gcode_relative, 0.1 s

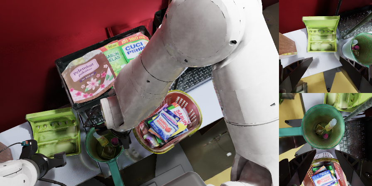R 289 -22 155, 4 9 -100, 99 -15 3, 55. L 305 236 180, 33 -9 -94, -26 -96 0, 89. Camera 102 -2 907, 36 -17 -92, -42 -91 0

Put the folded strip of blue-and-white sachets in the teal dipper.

T1 G91 G1 X-3.7 Y-13.5 Z2.9 A-0.2 B0.6 C-5.5 S70.6
T2 G91 G1 X0.0 Y0.0 Z0.0 A0.0 B0.0 C0.0 S89.8
